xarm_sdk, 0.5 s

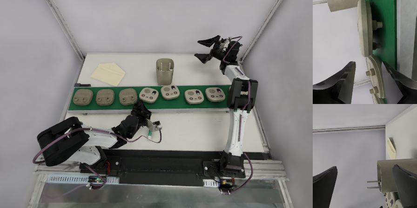R 637 -193 196, 61 79 -2, -4 0 -100, 88. L 287 118 104, 88 -38 -30, -28 11 -96, 44. Camera -124 11 844, 50 3 -87, 5 -100 -1
right.set_servo_cartesian([637.2, -192.8, 195.8, -91.2, 1.6, -37.7])
right.set_gripper_position(850)
left.set_servo_cartesian([287.3, 117.9, 103.7, -107.2, -0.5, -113.3])
left.set_gripper_position(428)

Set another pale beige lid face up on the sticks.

right.set_servo_cartesian([637.2, -192.8, 195.7, -91.2, 1.7, -37.8])
left.set_servo_cartesian([294.2, 98.7, 109.8, -104.6, -1.6, -116.6])
